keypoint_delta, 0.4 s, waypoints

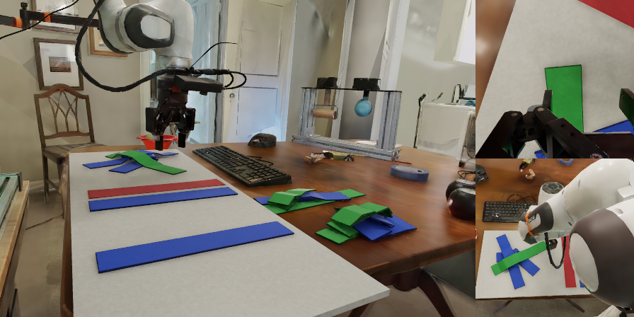R -161 159 804, -2 100 -1, -60 -2 -80, 71. Camera 249, 1 22 98, 100 -5 0

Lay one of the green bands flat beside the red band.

R511561511493499503512502501
